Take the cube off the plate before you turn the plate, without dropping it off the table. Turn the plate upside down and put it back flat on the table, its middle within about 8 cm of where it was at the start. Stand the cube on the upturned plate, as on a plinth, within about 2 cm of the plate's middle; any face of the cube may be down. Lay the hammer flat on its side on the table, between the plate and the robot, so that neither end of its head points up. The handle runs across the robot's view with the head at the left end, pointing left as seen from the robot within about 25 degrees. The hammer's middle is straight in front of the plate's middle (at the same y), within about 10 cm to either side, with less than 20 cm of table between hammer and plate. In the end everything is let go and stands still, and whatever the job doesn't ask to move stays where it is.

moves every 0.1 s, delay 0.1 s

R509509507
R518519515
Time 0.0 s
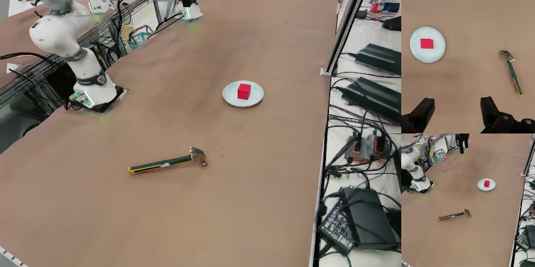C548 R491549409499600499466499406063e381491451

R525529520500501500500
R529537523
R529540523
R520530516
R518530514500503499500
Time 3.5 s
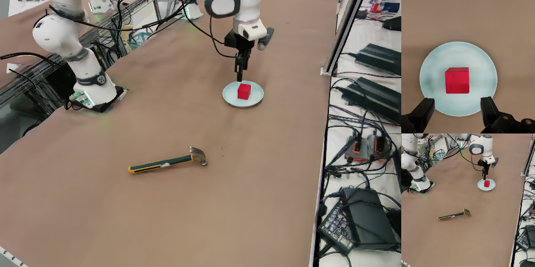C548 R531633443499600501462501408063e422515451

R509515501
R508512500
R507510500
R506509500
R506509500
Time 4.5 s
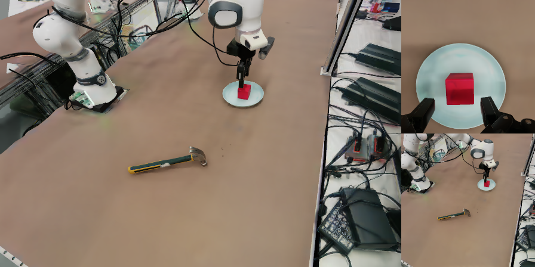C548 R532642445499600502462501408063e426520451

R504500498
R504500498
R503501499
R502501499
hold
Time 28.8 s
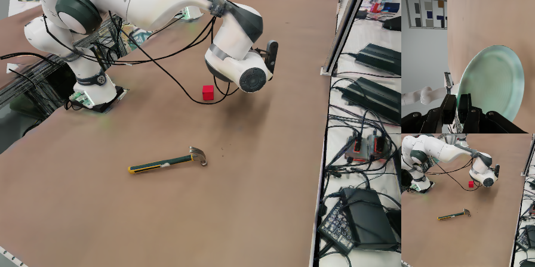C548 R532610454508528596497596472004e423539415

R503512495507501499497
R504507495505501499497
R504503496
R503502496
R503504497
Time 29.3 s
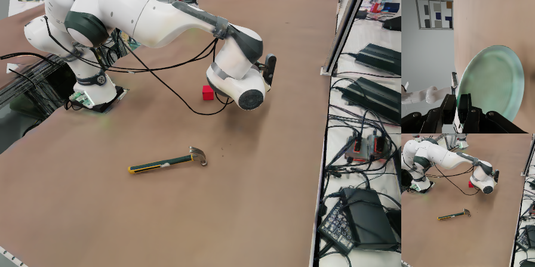C548 R533616453509522597497598479004e425546412

R502506498
R502507498
R502505498
R502503498
R502501498
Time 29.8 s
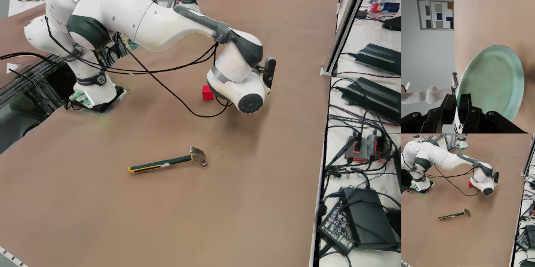C548 R533618453509521597497598480004e425548412

R502500498
hold
hold
hold
hold
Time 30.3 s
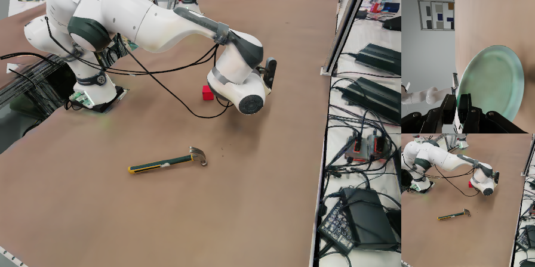C548 R533618453510520597498598480004e425549412

hold
R498500500
R498501499
R498500499
hold
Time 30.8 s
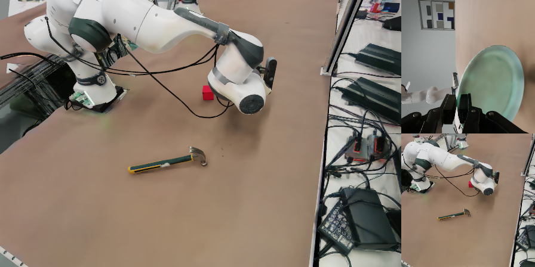C548 R533618453509520597498598480004e425549412

hold
hold
hold
hold
hold
R499500501500500501540
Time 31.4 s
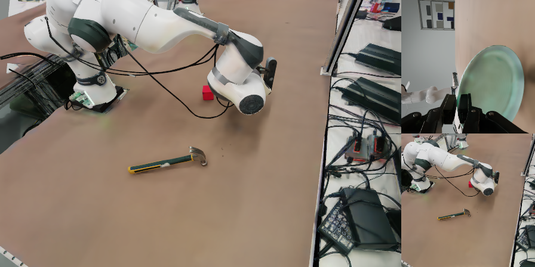C548 R533618453509520597498598480004e425549412

R499500501500500501540
R499501501500500501540
R499501500500500500540
R499501500500500500540
R499501500500500500539
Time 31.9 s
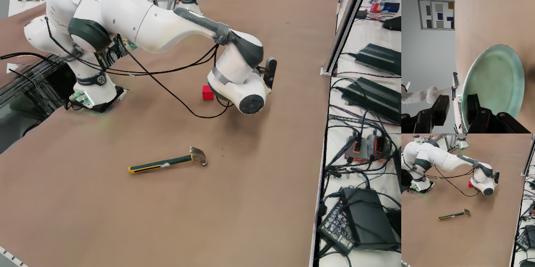C548 R533618453509520597498598480027e425549412

R499501500500500500533
R499502500500500500527
R499503499495500500520
R499505497491500501514
R500509493483500501508
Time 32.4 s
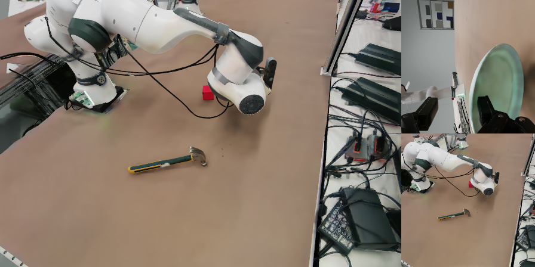C548 R533619453509521597498598479058e425549412

R501512489477501502500
R501519481474501502500
R499526475473501502500
R498526474477501502500
R498532473478502502500
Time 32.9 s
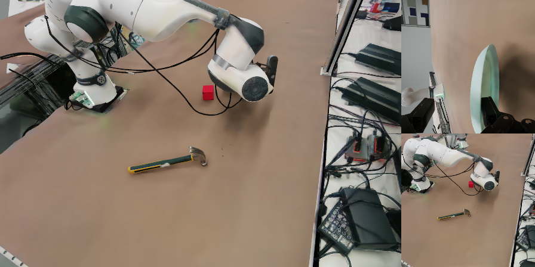C548 R532625447507542590496591458063e425544414

R498538473478502502500
R499534478481502501500
R500533482482501501500
R500533484482501501500
R501533485482501500500
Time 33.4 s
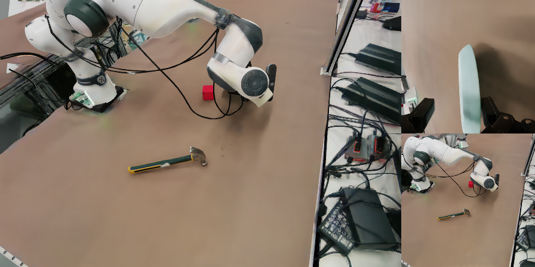C548 R531638438506560580494580440063e426542417

R501533487482501500500
R500529489484500500500
R500526490485500500500
R500517486488500500500
R500511481491501500500
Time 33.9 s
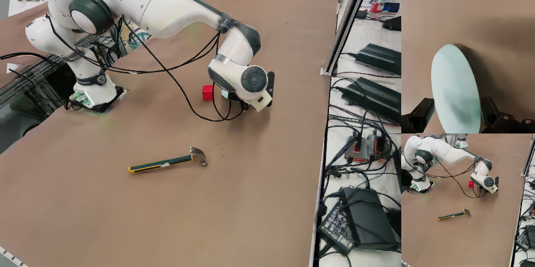C548 R531651435505572569493570428063e428542420

R501503476493501499500
R502499473495501499500
R502485474493501499500
R502472476491500499500
R491459489484500500500
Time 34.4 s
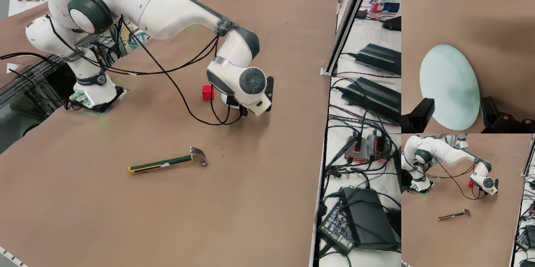C548 R529652427505576565492565425063e427541420

R479449502478500501500
R467454515476500501500
R458462524476500501500
R451470526477500501500
R458481516482501501500
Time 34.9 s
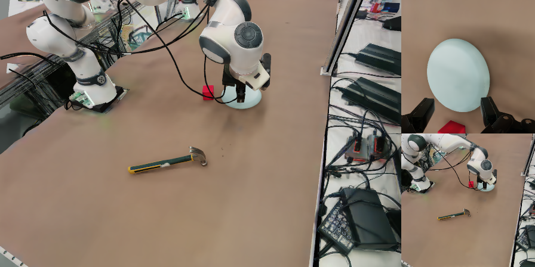C548 R524639430503587548492548413063e421523429

R457487515483502500500
R458491514483502499500
R456492518482502499500
R465491515485501499500
R466492517484501498500
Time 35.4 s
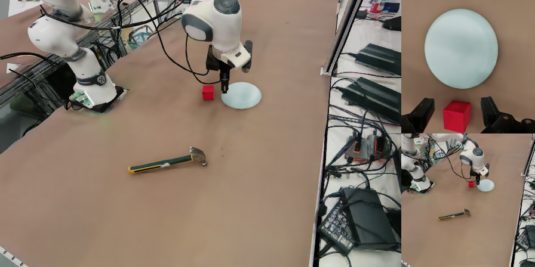C548 R510637438499595532491531405063e412508440

R468494515484501498500
R470497514484501497500
R474497514485501497500
R483494508489501497500
R489497504491501496500
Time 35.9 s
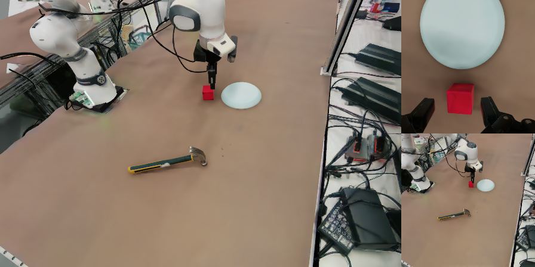C548 R498638446497599515492515401063e405501448

R494499500492501496500
R496501499492501496500
R498501501492501496500
R500500502493501496500
R501499503494501496500
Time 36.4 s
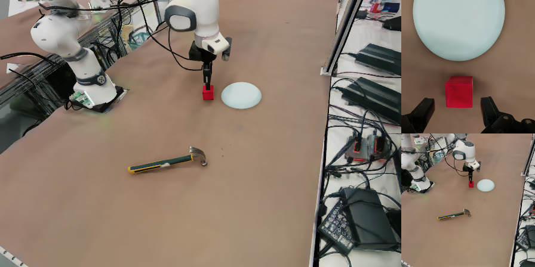C548 R494641447496600507491507401063e403500451

R501499502494501496500
R501499501494501496500
R503497501495501496500
R505495500497500496500
R506493500498500496500
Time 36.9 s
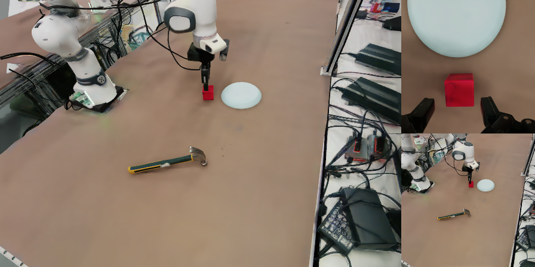C548 R492644448496600502491502400063e403500453

R507492498498500496500
R507492498498500496500
R507492499498500496500
R505493500499500496500
R503494501
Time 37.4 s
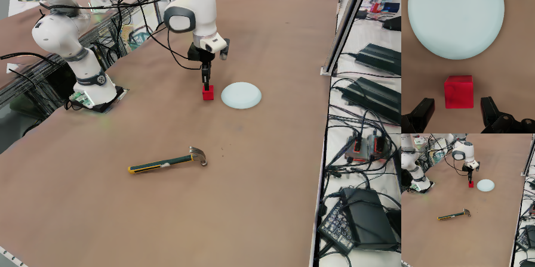C548 R493643448498600501491501400063e403500453

R500496500
R499498500
hold
hold
hold
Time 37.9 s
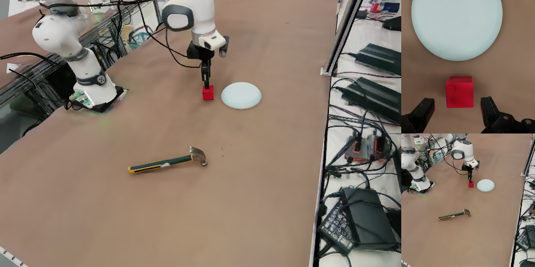C548 R494641448500600500491500400063e402499454

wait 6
R500512500
R499521500
R499527500
R499524500
R500522499
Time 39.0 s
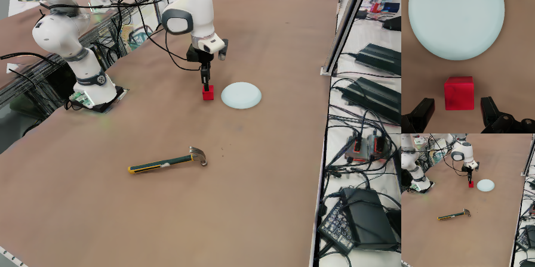C548 R493646448500600500491500400063e404500453

R502519499
R502517499
R502516499
R502515499
R502515499
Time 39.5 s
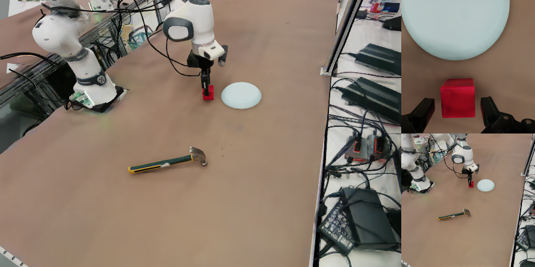C548 R492651448500600501491501400063e407502453

R502514499
R503513499
R503510499
R503508499
R503506499
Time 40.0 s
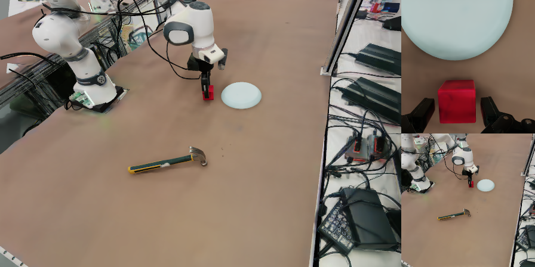C548 R492654448500600501491501400063e409504452

R503504498
R503504498
R503504499
R503504499
R504503499
R504502499
R504501499
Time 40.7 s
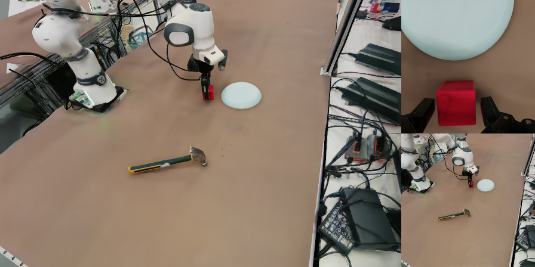C548 R492656448500600501491501400063e410504452

R502500499
hold
hold
hold
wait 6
R499499500500500501460
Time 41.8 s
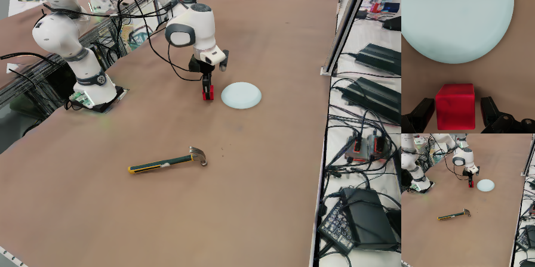C548 R493656448500600500491500400063e410505452

R499499500500500501460
R499499500500500501460
R499499501500500501460
R499499500500500501460
R499499500500500501460
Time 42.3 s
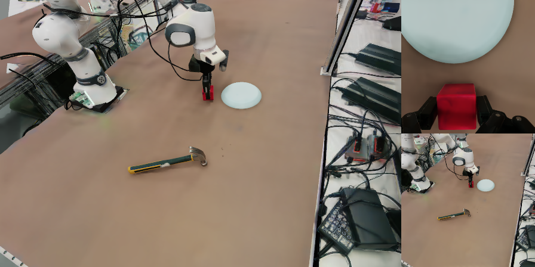C548 R493656448500600500491500400050e410505452

R502486500500500500460
R506473500
R521459499
R533449498
R543456498
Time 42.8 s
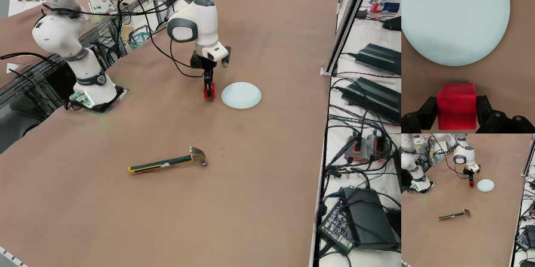C548 R496650448499600500491500400050e409504453

R547469499
R546483499
R547498499
R550510499
R551516498
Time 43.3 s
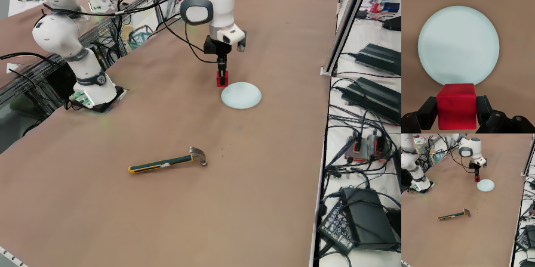C548 R512637447500600500491500400050e411505453

R539516499
R534518499
R529519499
R526518499
R524517500
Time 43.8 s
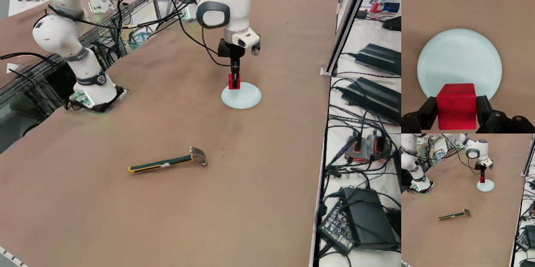C548 R524642446500600500491500400050e420513452

R519517500
R514516500
R511515501
R509514501
R508513501
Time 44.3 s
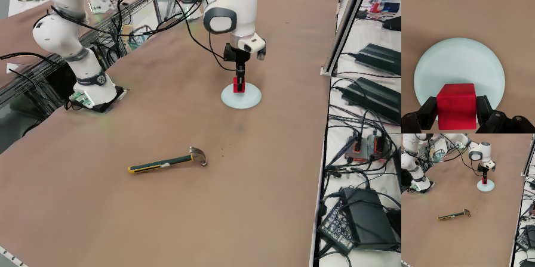C548 R528647446499600500491500400050e425519451

R508513500
R507512500
R507509500
R506507500
R506505501
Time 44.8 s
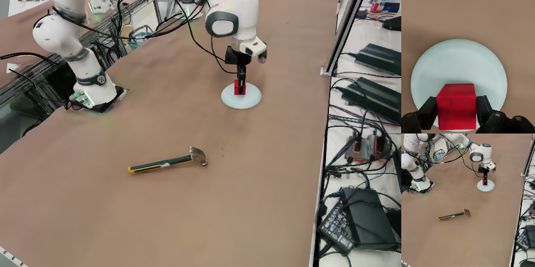C548 R529650445499600500491500400050e427521451

R505504501
R505504501
R504504501
R504504501
R503503500
R503502500
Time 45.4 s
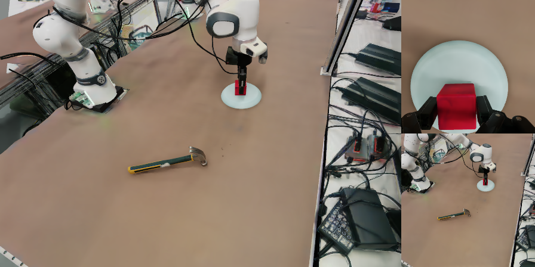C548 R530650446499600500491500400050e427522451

R502501500
R502501500
hold
hold
hold
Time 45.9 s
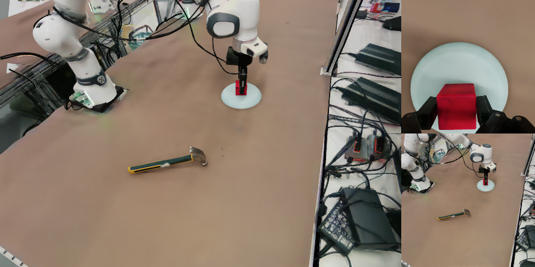C548 R531650446500600500491500400050e427522451

hold
hold
hold
R499501501500500500514
R499501501500500500513
R499486500500500500513
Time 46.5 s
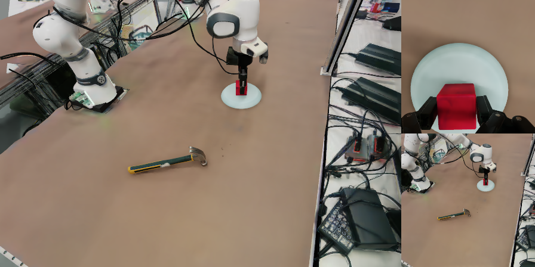C548 R531651446500600500491500400052e427522451

R498471500500500500508
R491456491493499500500
R481444482486498500500
R469447474482498501500
R457455471482499502500
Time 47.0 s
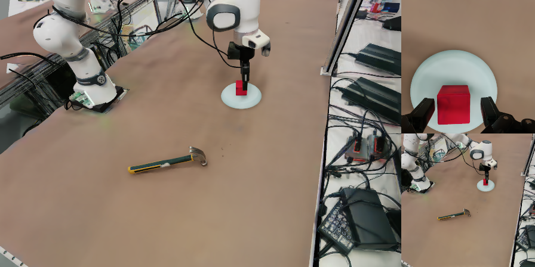C548 R533642442503600493493493401063e425519452

R450464468483500502500
R456476476488500503500
R456480475489500502500
R457482472489500501500
R456481468488500500500
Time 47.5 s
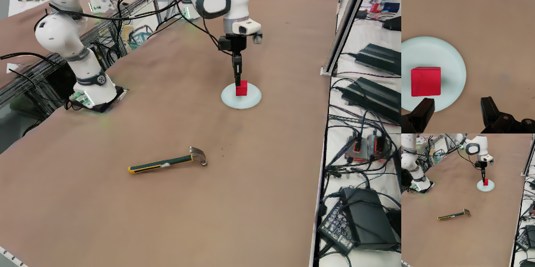C548 R523632431502597475495475403063e416509456

R463483476491500499500
R463483477491500498500
R461483475491500498500
R458483470490499498500
R464486478492500499500
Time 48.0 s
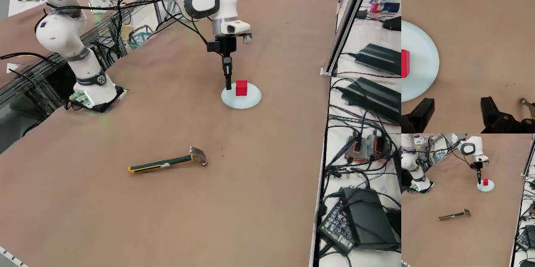C548 R513629419503592462495462408063e410504456

R464486477492500499500
R463487476492499498500
R461487471491499498500
R466488478493499498500
R465489478493500498500
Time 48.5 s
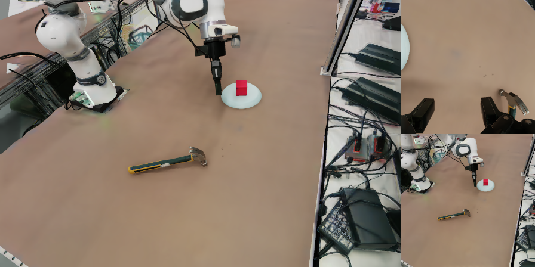C548 R503627407504587452496452413063e404500455

R464489476492500498500
R461489471491499497500
R468490479493499498500
R467491478493500497500
R466491476492500497500
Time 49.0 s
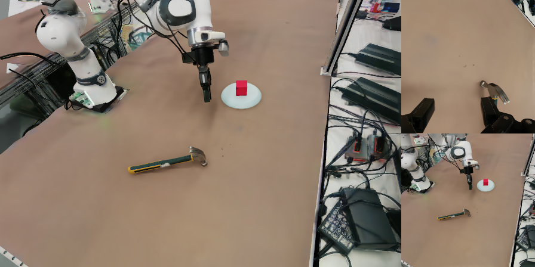C548 R493626396505582442496442418063e398497453

R463492471491499497500
R469492479493499497500
R469494478493500497500
R468494475492500497500
R465496469490500497500
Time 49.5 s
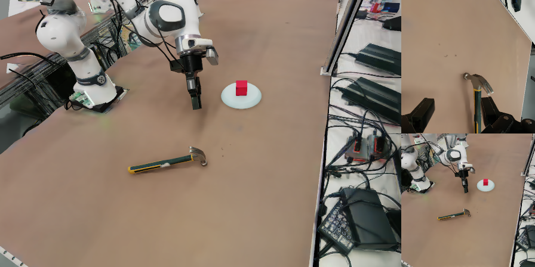C548 R484626386507574433495434425063e395496452

R471496476492500497500
R471499475491500497500
R473500474490500496500
R473501473489500496500
R474502474489500497500
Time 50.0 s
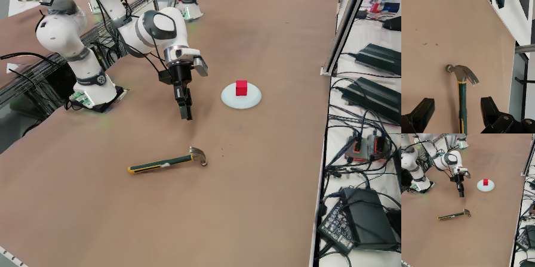C548 R475627375510565425494425434063e394496450

R479504477489501498500
R485505481490501498500
R490505484491501498500
R492504486491501498500
R493502487492501498500
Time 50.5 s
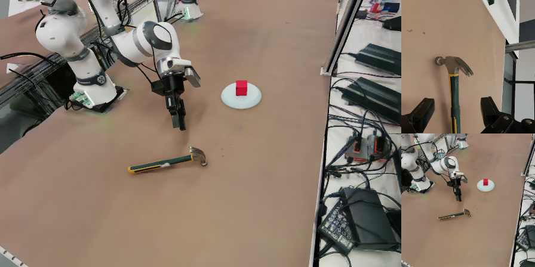C548 R469631369511558419492419441063e398497450

R495500488492501498500
R496499489493501498500
R497498489493500498500
R498497490493500498500
R500495492494500499500
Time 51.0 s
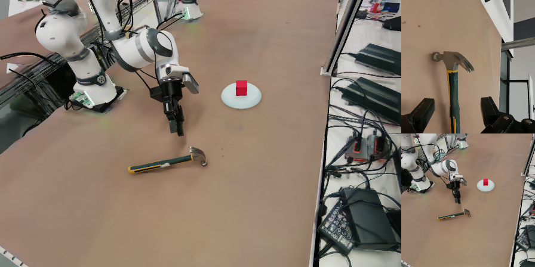C548 R467635367511554416491417445063e401499450

R501494493495500499500
R502492495496500499500
R503491495496500498500
R504490495496500498500
R504491495496500498500
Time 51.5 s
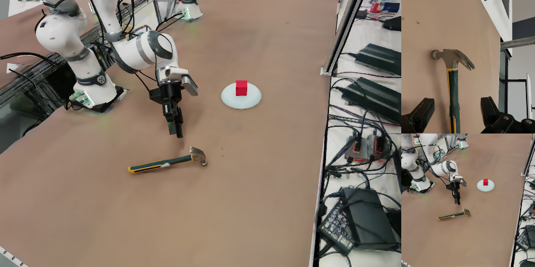C548 R466636366511552416491416447063e403500450

R503492497497500499500
R502495498
R501497499
R500498499
hold
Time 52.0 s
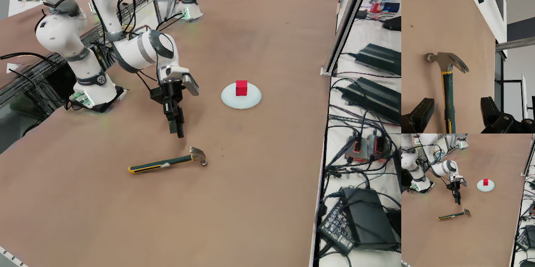C548 R467634365511549414490414450063e403500450

hold
hold
hold
hold
hold
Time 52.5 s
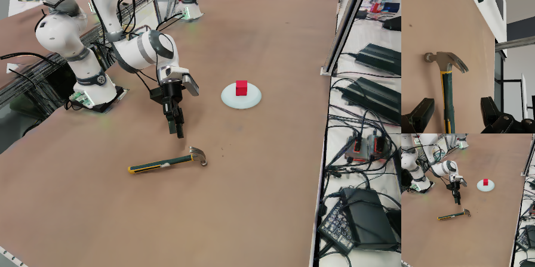C548 R467634364511549414490414450063e403500449

hold
R500512495500499500479
R499525490500499500479
R499535483500499500481
R501542480501499500488
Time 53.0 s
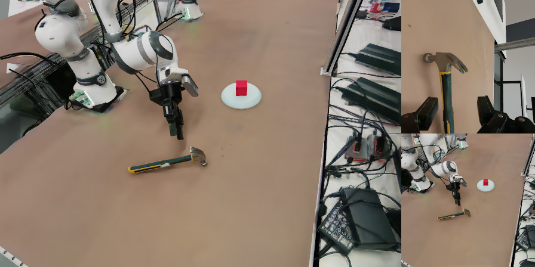C548 R466635363512549413490414450051e404501449

R504542480502499501495
R505536485
R507529486
R507524487
R507520488
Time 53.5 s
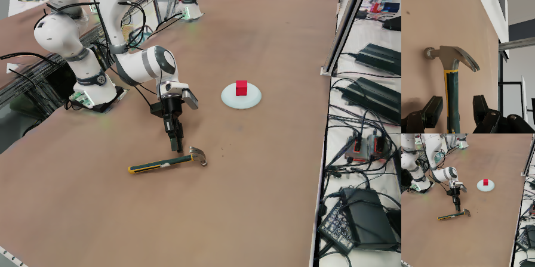C548 R466644356513548413491413451042e412507446

R505519489
R504518490
R504518491
R504518492
R504517492
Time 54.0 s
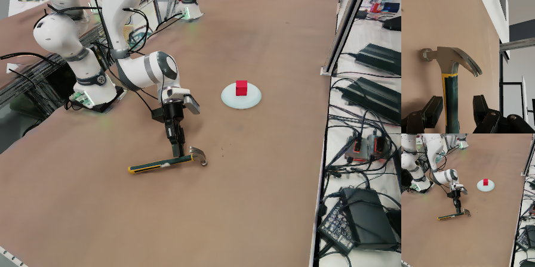C548 R467646353513548413491413451042e415510444

R503516495
R503514497
R502513499
R502512500
R502512500
